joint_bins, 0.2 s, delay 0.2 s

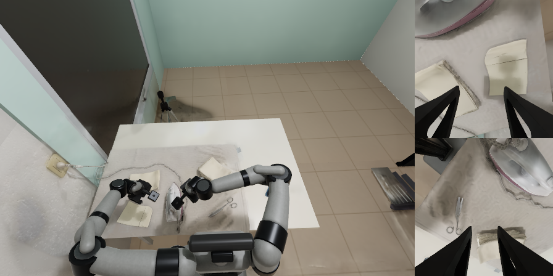R joints -85 21 -73 -133 0 58 -79, 259 109 209, 1 3 -100, 72 69 3, 34. L joints -103 82 -110 -97 -2 -21 -62, 295 376 144, -1 -1 -100, -91 42 1, 58. Camera -100 25 1129, 62 0 -79, -3 -100 -3

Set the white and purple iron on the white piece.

124 148 121 122 140 124 140 110 129 121 132 129 117 106 132 187
